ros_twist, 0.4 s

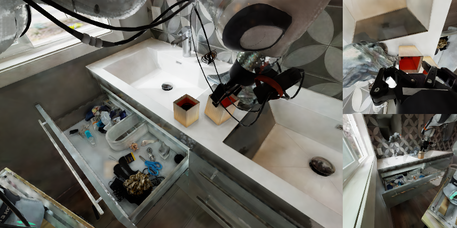R 560 -436 84, 14 29 -94, -88 47 1, 88. Camera 118 -495 448, 61 36 -71, 46 -89 -6

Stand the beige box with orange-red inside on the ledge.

twist: {linear: {x: 0.000, y: 0.000, z: 0.003}, angular: {x: 0.00, y: 0.00, z: 0.00}}
gripper: {position: 0.087}
